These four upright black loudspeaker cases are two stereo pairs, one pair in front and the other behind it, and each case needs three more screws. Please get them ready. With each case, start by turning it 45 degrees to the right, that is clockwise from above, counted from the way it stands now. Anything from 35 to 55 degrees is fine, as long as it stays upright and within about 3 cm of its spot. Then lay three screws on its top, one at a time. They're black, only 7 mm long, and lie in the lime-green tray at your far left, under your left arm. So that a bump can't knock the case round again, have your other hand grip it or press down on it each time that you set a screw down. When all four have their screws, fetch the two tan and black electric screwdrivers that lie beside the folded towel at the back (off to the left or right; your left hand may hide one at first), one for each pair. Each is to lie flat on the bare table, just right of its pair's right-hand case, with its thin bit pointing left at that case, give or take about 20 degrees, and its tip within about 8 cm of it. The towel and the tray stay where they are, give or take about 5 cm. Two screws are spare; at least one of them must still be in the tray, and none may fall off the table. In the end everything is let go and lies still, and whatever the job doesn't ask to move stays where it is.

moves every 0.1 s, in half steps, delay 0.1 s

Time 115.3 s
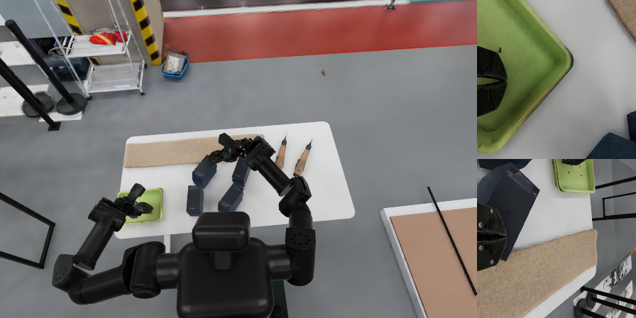C561 R458825431420560508509499600000e551768352 L388852376530589535577500436002e367762277

R504506499 L498502498
R502506498 L498504498
R502506498 L498504498
R504506499 L498502498
R504506499 L498502498
R502506498 L498504498
R504506499 L498504498
R504506499 L500484500
R502506498 L502466500
R502506498 L517452517502504502498
R504506499 L532448530502506502498
R504506499 L545450536502508500498
R502506498 L546450540504506501498
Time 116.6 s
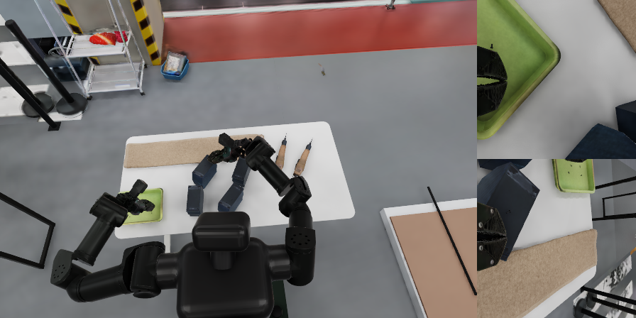C561 R458825431420560508509499600000e551768352 L394844378530590532575499434002e366761281

R502506498 L548452542504506501498
R504506499 L552454543504508499498
R504506499 L550456543504508499498
R502506498 L550456543504506501498
R502506498 L552456543504506501498
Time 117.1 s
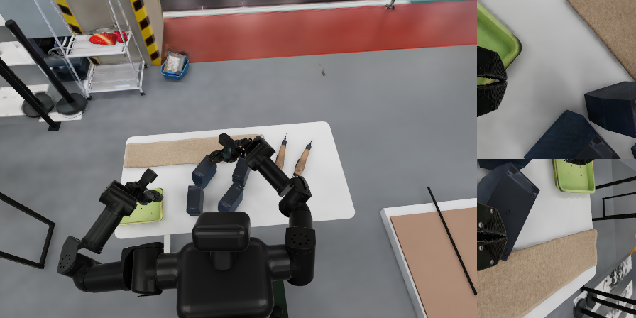C561 R458825431420560508509499600000e551768352 L406835387532590531572499430002e368763291

R504506499 L556458544504508499498
R504506499 L554460543504508501498
R502506498 L552460543504506501498
R502506498 L554460543504506499498
R504506499 L552462543502506500498
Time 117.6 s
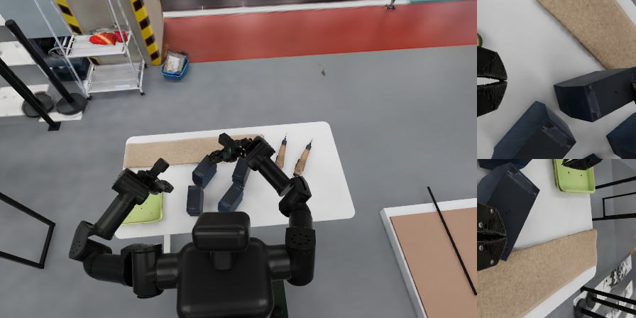C561 R458825431420560508509499600000e551768352 L420827395534589530567499426002e373765304

R504506499 L552464543502506500498
R502506498 L554464543504508501498
R502506498 L552468541504508501498
R504506499 L554468541502506500498
R504506499 L554470543502506500498
